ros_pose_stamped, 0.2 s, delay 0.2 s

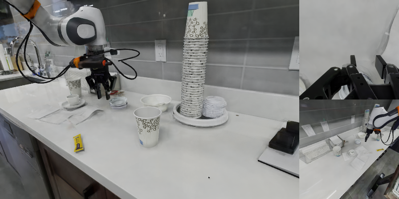R 585 30 99, 2 2 -100, -35 94 1, 37. Camera 134 -579 341, 74 58 -34, 60 -80 -5
pose: {position: {x: 0.5846, y: 0.0299, z: 0.0994}, orientation: {x: -0.178, y: 0.984, z: 0.009, w: 0.012}}
gripper: {position: 0.0373}

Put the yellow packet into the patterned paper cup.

pose: {position: {x: 0.4544, y: -0.0403, z: 0.0988}, orientation: {x: -0.376, y: 0.924, z: 0.034, w: 0.062}}
gripper: {position: 0.0426}
